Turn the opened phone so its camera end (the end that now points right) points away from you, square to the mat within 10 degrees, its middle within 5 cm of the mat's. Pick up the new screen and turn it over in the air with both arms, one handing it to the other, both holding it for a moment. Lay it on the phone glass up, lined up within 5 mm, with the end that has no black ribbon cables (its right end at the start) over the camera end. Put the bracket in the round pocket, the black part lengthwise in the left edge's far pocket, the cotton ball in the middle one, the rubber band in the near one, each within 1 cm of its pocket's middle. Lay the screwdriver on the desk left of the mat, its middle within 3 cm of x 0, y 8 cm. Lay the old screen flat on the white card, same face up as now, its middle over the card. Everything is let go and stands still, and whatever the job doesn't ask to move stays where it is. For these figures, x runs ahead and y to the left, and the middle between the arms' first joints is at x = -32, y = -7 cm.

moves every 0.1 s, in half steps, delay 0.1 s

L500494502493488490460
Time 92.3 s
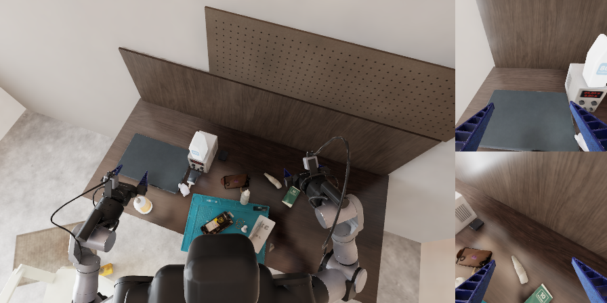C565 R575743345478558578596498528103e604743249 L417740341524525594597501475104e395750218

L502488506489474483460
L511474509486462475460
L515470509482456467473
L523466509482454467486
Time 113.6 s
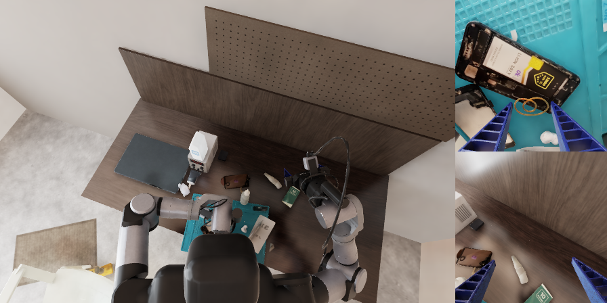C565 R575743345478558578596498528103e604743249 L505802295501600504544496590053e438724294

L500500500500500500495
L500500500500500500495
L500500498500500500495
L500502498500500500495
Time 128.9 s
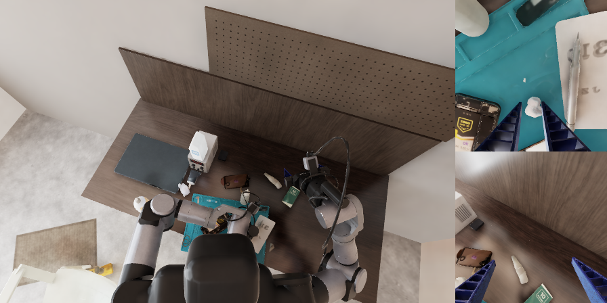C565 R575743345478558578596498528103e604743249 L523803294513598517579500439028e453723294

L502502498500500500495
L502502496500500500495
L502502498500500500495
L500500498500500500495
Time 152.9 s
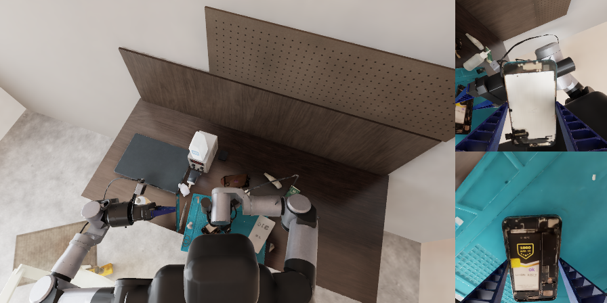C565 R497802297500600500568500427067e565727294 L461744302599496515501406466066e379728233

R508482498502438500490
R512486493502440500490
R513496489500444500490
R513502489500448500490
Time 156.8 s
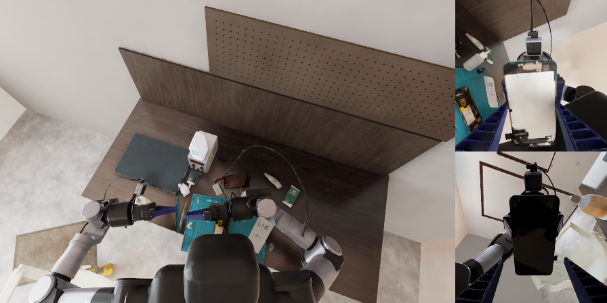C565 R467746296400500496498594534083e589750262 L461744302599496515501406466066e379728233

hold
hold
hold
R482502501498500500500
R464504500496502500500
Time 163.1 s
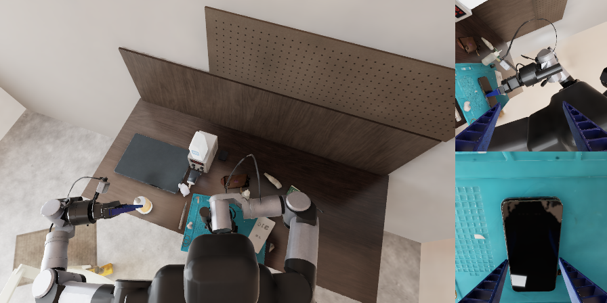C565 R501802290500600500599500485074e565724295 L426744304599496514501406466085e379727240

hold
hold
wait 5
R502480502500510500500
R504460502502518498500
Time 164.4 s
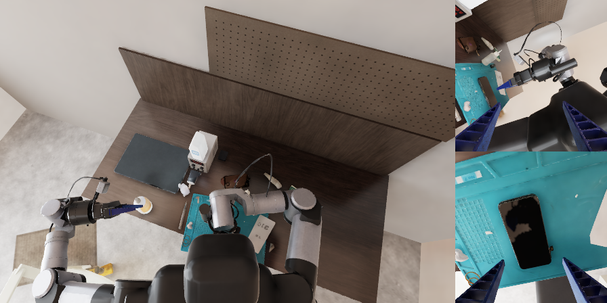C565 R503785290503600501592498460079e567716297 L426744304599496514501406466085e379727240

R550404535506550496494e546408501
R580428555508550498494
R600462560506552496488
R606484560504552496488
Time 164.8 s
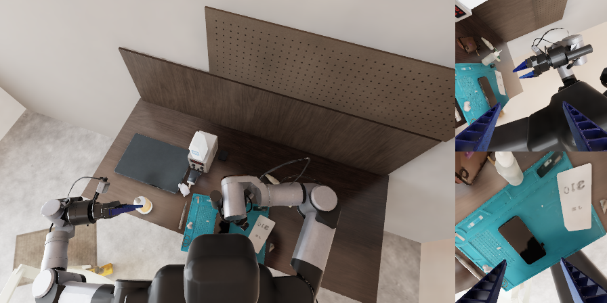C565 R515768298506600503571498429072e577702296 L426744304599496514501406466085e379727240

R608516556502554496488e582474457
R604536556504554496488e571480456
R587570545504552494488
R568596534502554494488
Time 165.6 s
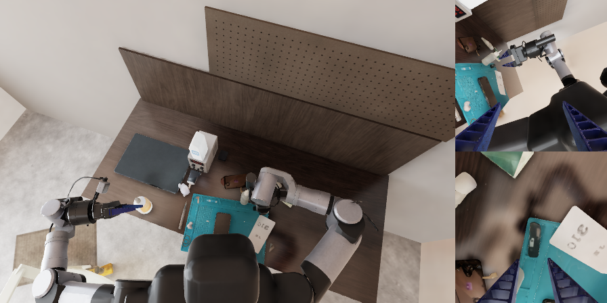C565 R544793315514599501505500400039e595707286 L426744304599496514501406466085e379727240

R504528502500512500500
R502510498
hold
hold
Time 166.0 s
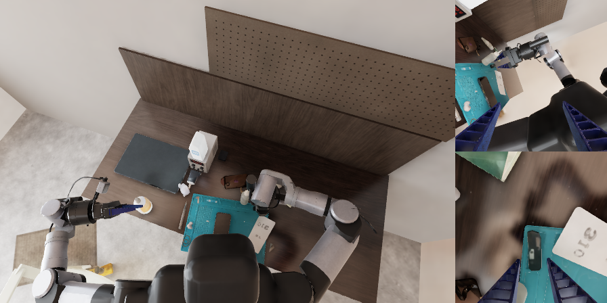C565 R545798315514599500497500400038e595710286 L426744304599496514501406466085e379727240

hold
R500504498500500500494
R502508498500502500494
R502512496500502500494
R502512496
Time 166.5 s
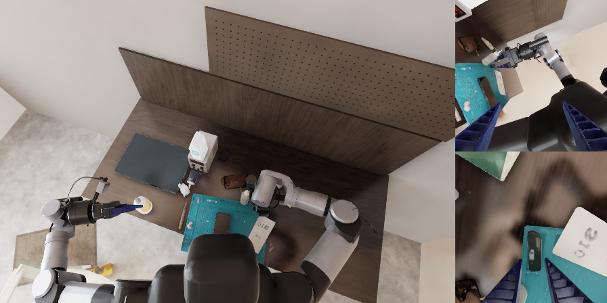C565 R545799315514599500497500400032e595710286 L426744304599496514501406466085e379727240

R502512498
R500512500
R502512498
R502510498
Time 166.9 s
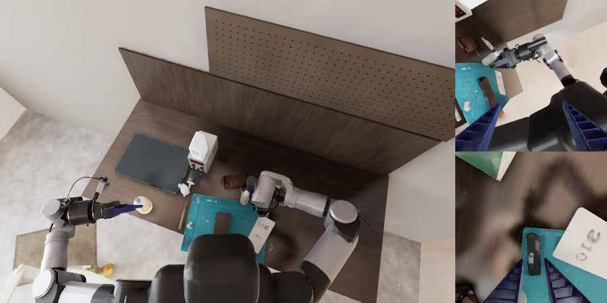C565 R545801315514599500496500400030e595711285 L426744304599496514501406466085e379727240

R502510498
R500512500
R500510500
R502510500
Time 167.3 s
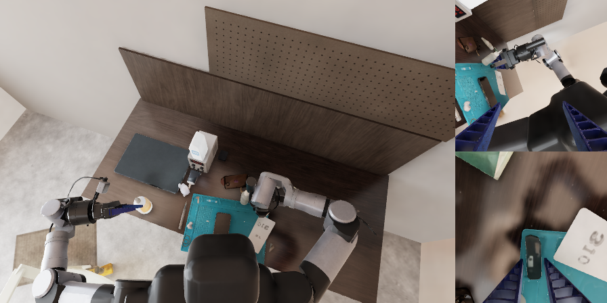C565 R545803315514599500496500400030e594712285 L426744304599496514501406466085e379727240

R502510500
R502510498
R500500500
hold
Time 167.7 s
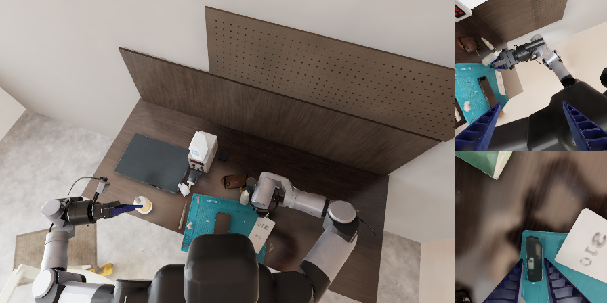C565 R545804315514599500496500400030e594713285 L426744304599496514501406466085e379727240

R500498500
hold
R500500500500500500494
R502500500500500500494
R502500500500500500488
R500500500500500500488
R500500500500500500489
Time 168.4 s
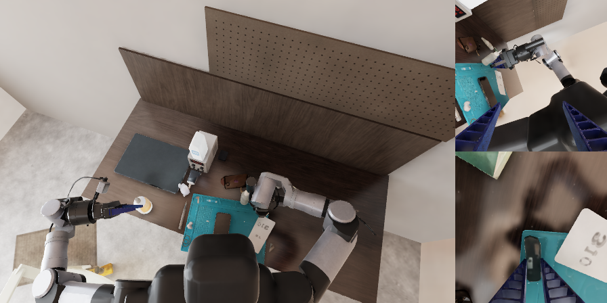C565 R545804315514599500496500400020e594713285 L426744304599496514501406466085e379727240

R500500500500500500490
R500500500500500500494
R500500500500500500494
R500500500500500500494
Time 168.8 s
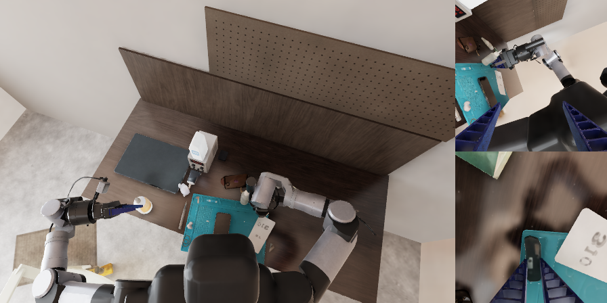C565 R545804315514599500496500400019e594713285 L426744304599496514501406466085e379727240

R500500500500500500504
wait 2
R498480500500492500500
R496458498500484500500
R488420503502468500500
R482394503502456500500
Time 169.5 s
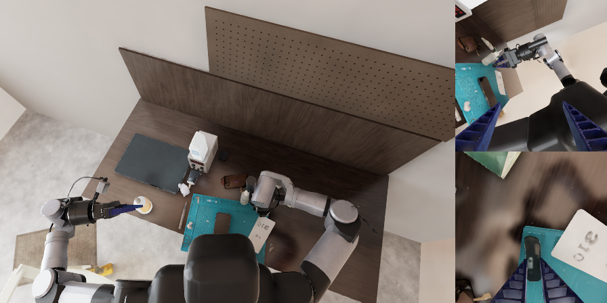C565 R545798314514599500506499400019e594710286 L426744304599496514501406466085e379727240

R450394497502452500500
R423408485502452500500
R394444472502448502500
R384474467502448502500
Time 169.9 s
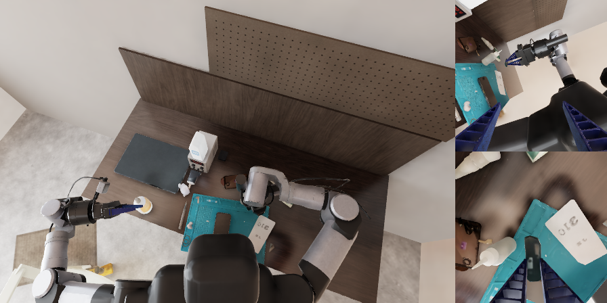C565 R533779312513599505539500408019e588702291 L426744304599496514501406466085e379727240

R378502469500448500500
R377516482500448498500
R377532495500448498500
R380540503502450500500
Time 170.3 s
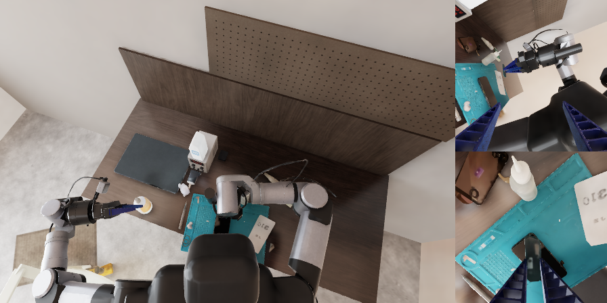C565 R507779307510599510572500430019e567704299 L426744304599496514501406466085e379727240

R384548511500452500500
R387550517500452500500
R393552525502456500500
R397554526502456500500
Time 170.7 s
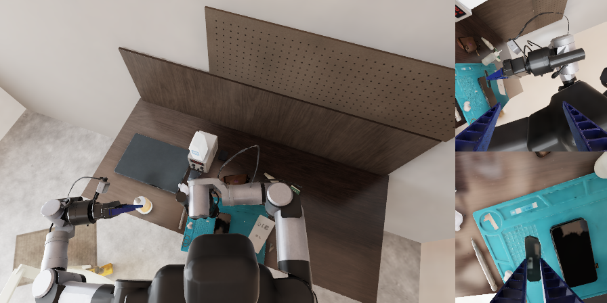C565 R483789309505599513592500462019e545710300 L426744304599496514501406466085e379727240

R425542521500468498500
R451528517500480498500
R477512511500492500500
R492504504
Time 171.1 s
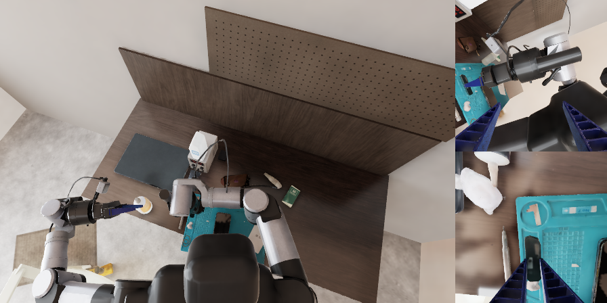C565 R469797312502599513599500483019e530713296 L426744304599496514501406466085e379727240

hold
hold
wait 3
R500514500
R500528502
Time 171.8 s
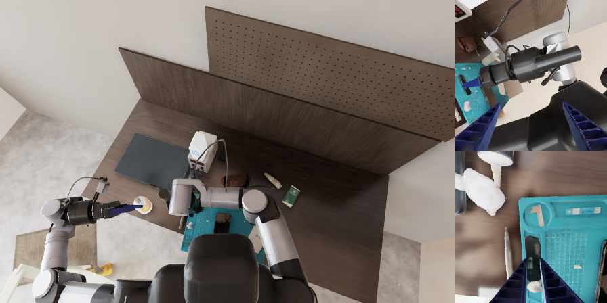C565 R468797313502599513598500483019e529714296 L426744304599496514501406466085e379727240

R502532502
R502528502
R502514500502500500514
R502504500502500500512
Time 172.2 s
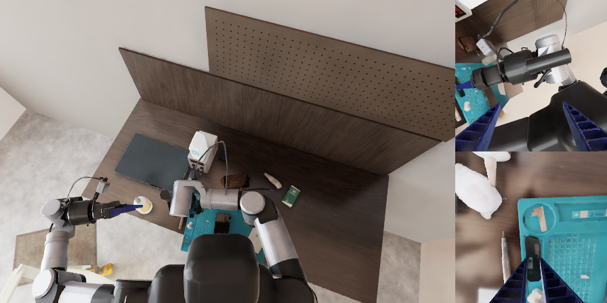C565 R468803313502599514599500483021e528716295 L426744304599496514501406466085e379727240

R500500500500500500508
R502502502
hold
hold
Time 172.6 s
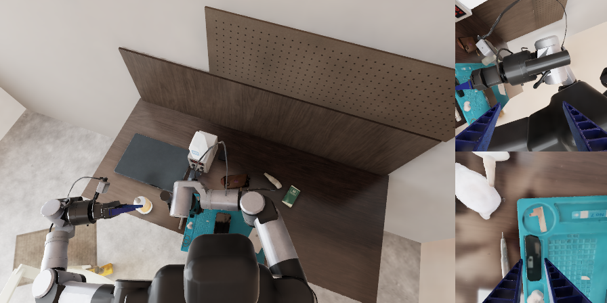C565 R468803313502599514599500483030e529716295 L426744304599496514501406466085e379727240

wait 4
R506484504500510500500
R510468507500522502500
R533452516498538502540
R555446523496552504540
R578462529498560504540
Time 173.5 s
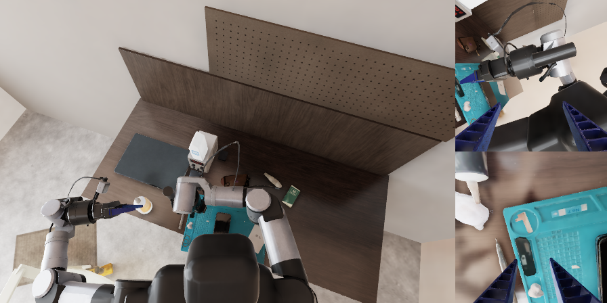C565 R473796315504599512592501461054e534714297 L426744304599496514501406466085e379727240

R590482525498560504521
R594496528496560504509
R590498535496562504500
R583498549496562504500
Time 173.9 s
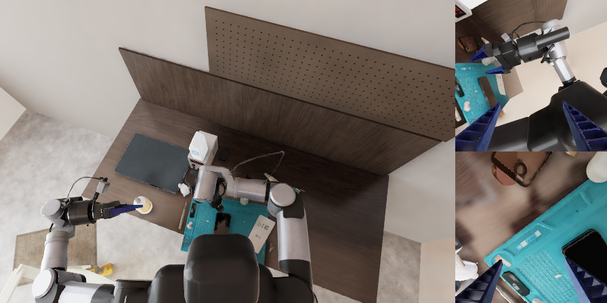C565 R492793322506599509565503424085e551712300 L426744304599496514501406466085e379727240

R574498560496562504500
R565500574496564504500
R557502581496564504500e510514495
R555508579498564504500e502518496
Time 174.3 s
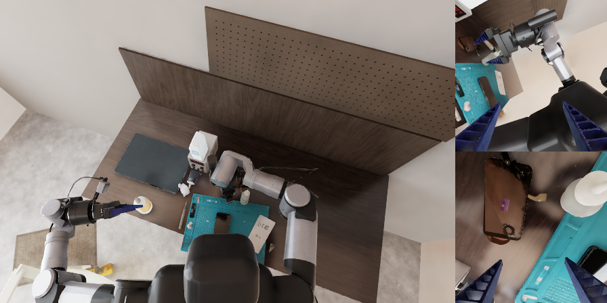C565 R506793335505600504525502403085e560712300 L426744304599496514501406466085e379727240

R554518569496562504500
R543520547496544502500
R530520528498532502500
R511512511500516502500
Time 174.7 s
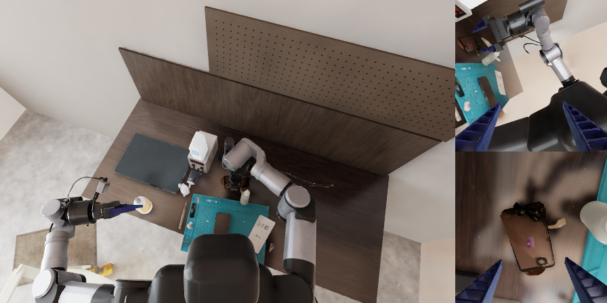C565 R516796348504600500488501401085e560715299 L426744304599496514501406466085e379727240

R504504504
hold
hold
R498504500
R500508500
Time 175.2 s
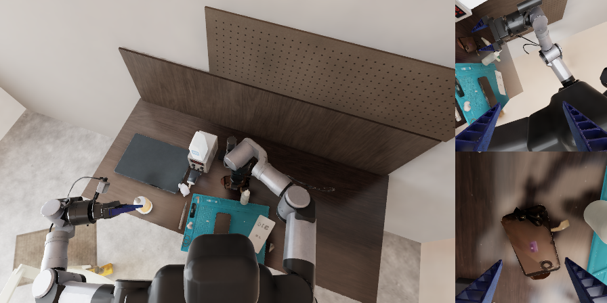C565 R517797349504600500483501401085e560716299 L426744304599496514501406466085e379727240

R500512498
R500512498
R500512496
R500512496
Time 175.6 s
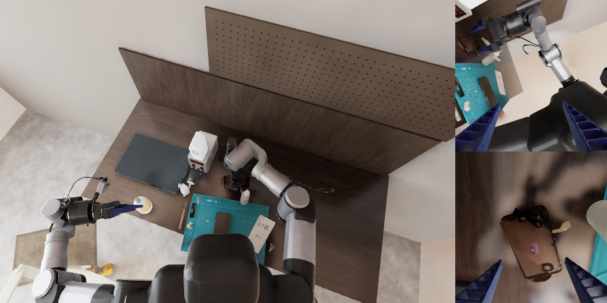C565 R517799349503600500483501401085e560717299 L426744304599496514501406466085e379727240

R500512496
R498510498
R498512498
R500512498
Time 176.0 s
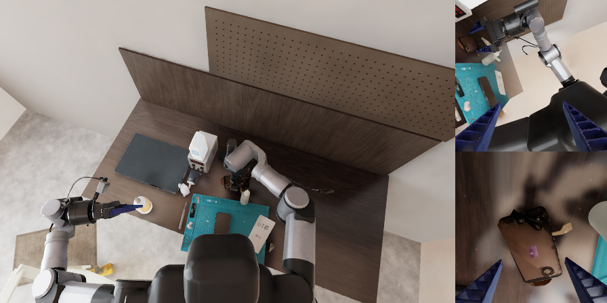C565 R517801348503600500483501401085e560718298 L426744304599496514501406466085e379727240

R502514498
R500512498
R500512498
R500512500
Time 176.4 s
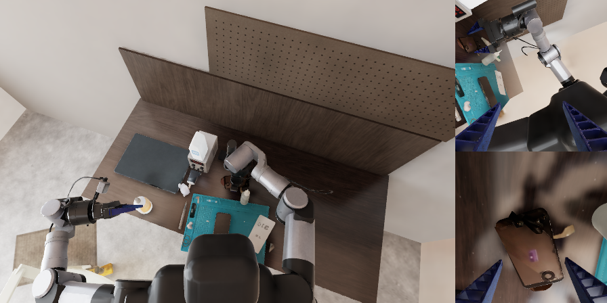C565 R517803348503600500483501401085e559719298 L426744304599496514501406466085e379727240

R500510498
R500508498
R498508498
R498510498
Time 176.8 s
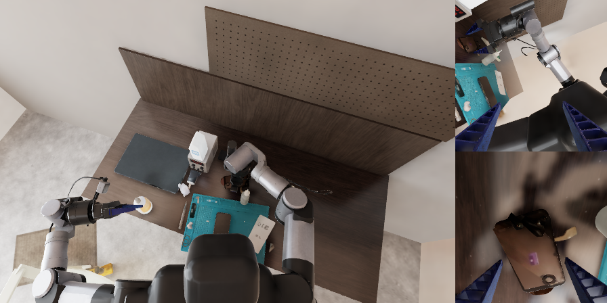C565 R517805348503600500483501401085e559719298 L426744304599496514501406466085e379727240

R500512498
R500500500
hold
hold
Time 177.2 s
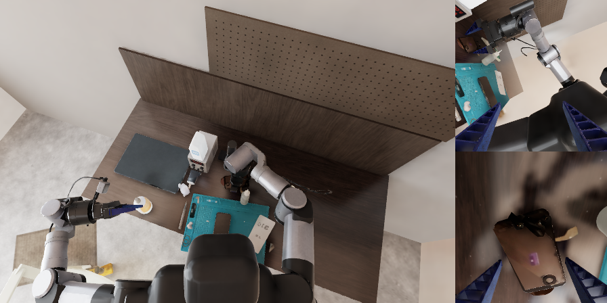C565 R517805348503600500483501401086e559719298 L426744304599496514501406466085e379727240

hold
R500500498500500500494
R500500498500500500494
R500500500500500500488
R502500502500500500488
R502500500500500500488
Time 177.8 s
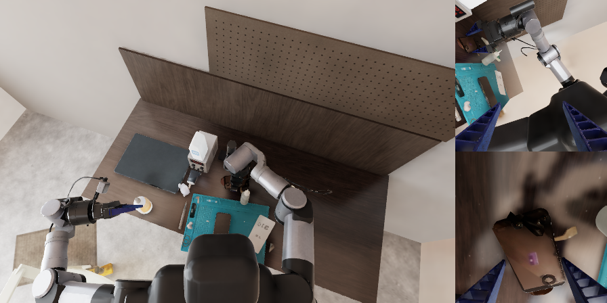C565 R517805348503600500483501401074e559719298 L426744304599496514501406466085e379727240

R500500500500500500488
R500500500500500500488
R500500500500500500488
R500500500500500500494
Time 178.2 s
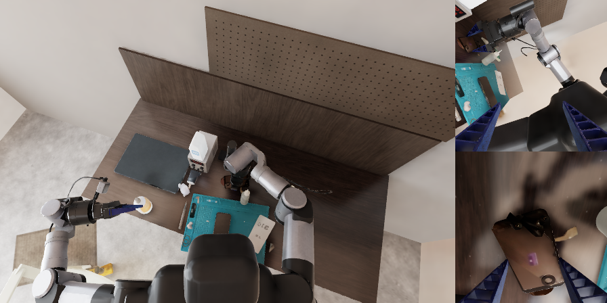C565 R517805348503600500483501401069e559719298 L426744304599496514501406466085e379727240

R500500500500500500494
R500500500500500500494
R500500500500500500504
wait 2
R494478500
R490454501
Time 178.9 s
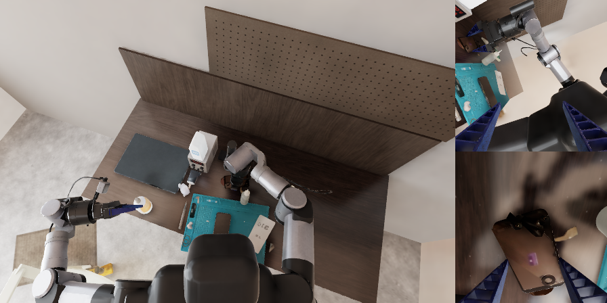C565 R517804348504600500483501401069e558719298 L426744304599496514501406466085e379727240

R468440506500480500500
R455442511500460500500
R444460499500448502500
R445478487500440502500
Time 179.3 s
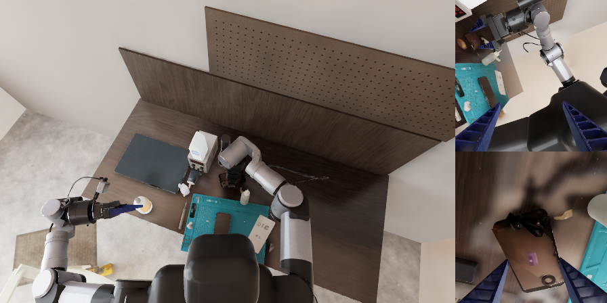C565 R511794349504600501503501400069e554714300 L426744304599496514501406466085e379727240

R445492449500458500500
R445494423500480500500
R450498407498482500500
R454498405500484498500
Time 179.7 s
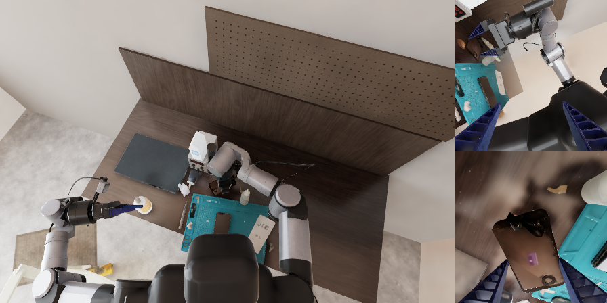C565 R499792338503600501528501404069e552714300 L426744304599496514501406466085e379727240

R460500404500486498500e510524493
R462500402500484500500e504524494
R480502397498484502500
R502502396500484500500
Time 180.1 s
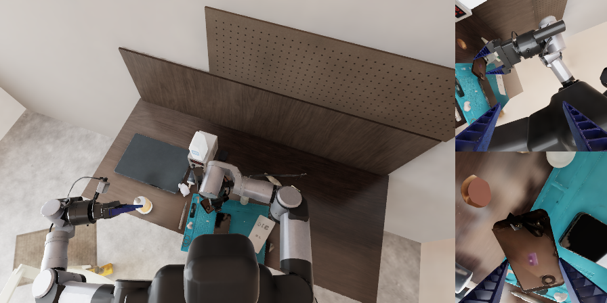C565 R491792318503600502537501407069e556718299 L426744304599496514501406466085e379727240

R553506409500482498500
R585506419500478500500
R610508437500480500500
R615506447498478500500
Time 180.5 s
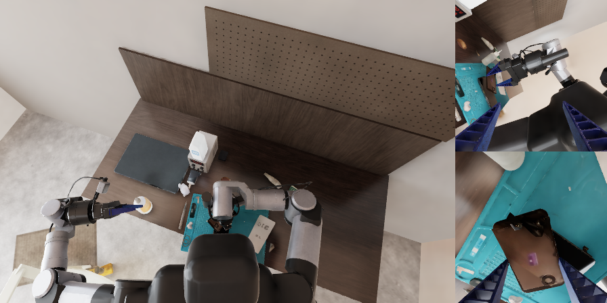C565 R503793301503600502549501413069e570719295 L426744304599496514501406466085e379727240

R617508455500478500500
R617508455500478500500
R609508455498480500500
R602508460500482500500
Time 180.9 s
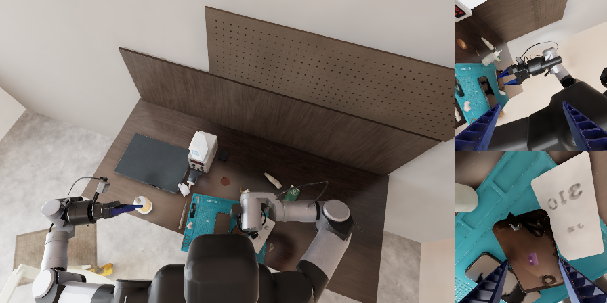C565 R528795292502600503562501422069e592716286 L426744304599496514501406466085e379727240

R574512471500488500500
R551516477
R523522491
R508528496
